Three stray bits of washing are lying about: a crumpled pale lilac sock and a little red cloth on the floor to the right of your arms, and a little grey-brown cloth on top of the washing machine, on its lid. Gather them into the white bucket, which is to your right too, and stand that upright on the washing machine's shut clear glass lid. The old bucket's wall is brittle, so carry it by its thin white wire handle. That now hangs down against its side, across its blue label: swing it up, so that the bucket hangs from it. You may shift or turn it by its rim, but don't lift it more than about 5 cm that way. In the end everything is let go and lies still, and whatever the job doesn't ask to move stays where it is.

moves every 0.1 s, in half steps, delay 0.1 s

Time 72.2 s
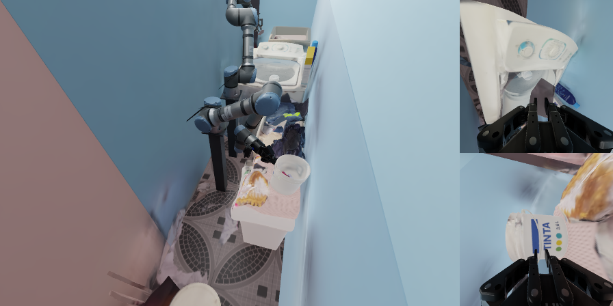C546 R557723445564516425483598506021 L569659797548571448581442496019

R507464495
R504456501
R503452504
R501450506
R501452506
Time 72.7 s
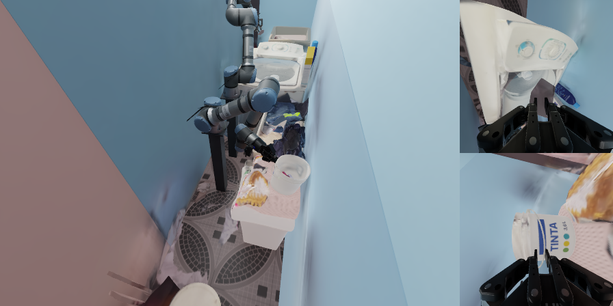C546 R559718444564516425483598506021 L569659797548571448581442496019

R501452504
R503450504
R504450501
R504452501
R506452499501500504500
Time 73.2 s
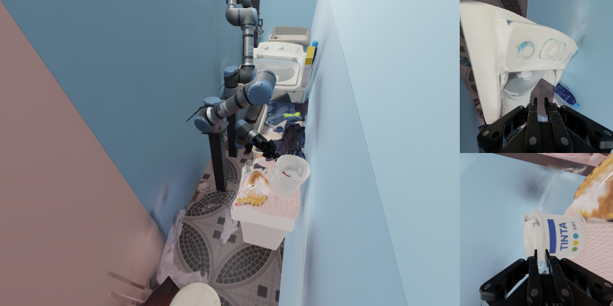C546 R559711445564516425483598506021 L569659797548571448581442496019

R508452497
R509452495501500506500
R511454494501500506500
R513456490499498506500
R514456488499498508500
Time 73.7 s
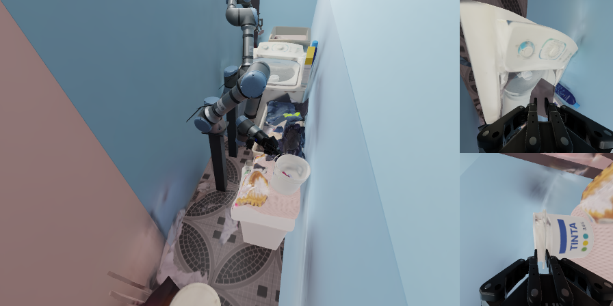C546 R560704444564517425481598506021 L569659797548571448581442496019

R518456485499498508500
R518458485499500508500
R521462481499500506500
R523464478499500506500
R525466476499500506500
